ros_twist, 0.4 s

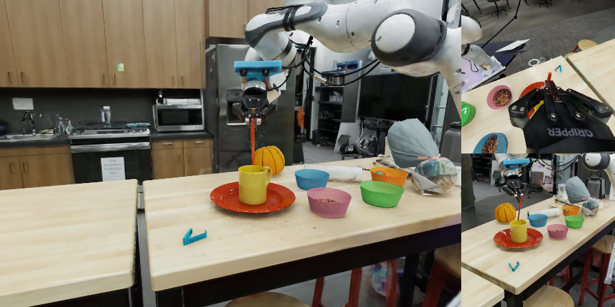R 539 131 238, -55 52 -66, 69 72 0, 9. Camera -53 635 337, 79 -57 -22, -59 -81 -1

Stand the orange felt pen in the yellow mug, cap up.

twist: {linear: {x: 0.013, y: -0.010, z: -0.155}, angular: {x: 0.00, y: 0.00, z: 0.01}}
gripper: {position: 0.000}
